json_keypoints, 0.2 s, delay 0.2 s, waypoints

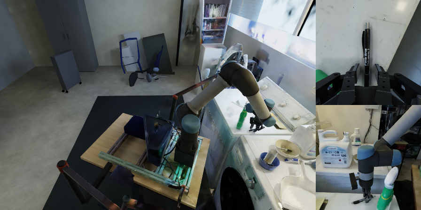R 448 466 21, -6 4 -100, 71 -70 -7, 30. Camera 138 -794 1009, -34 73 -59, 91 42 0
{"arm": {"points": [454.7, 461.2, 140.5, 429.9, 484.1, 22.7, 465.3, 448.8, 19.0]}}

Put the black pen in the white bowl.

{"arm": {"points": [454.5, 460.3, 143.0, 435.6, 480.3, 24.7, 462.5, 453.4, 22.0]}}
